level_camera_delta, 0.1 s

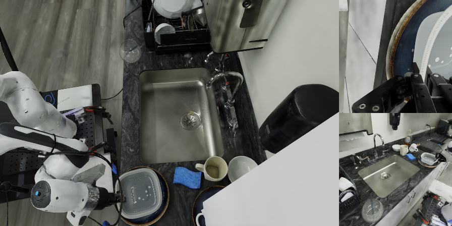R -197 911 78, 44 90 3, 87 -44 25, 9. Camera 974, -1 89 45, 100 1 0

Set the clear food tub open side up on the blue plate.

R501506497498500501491
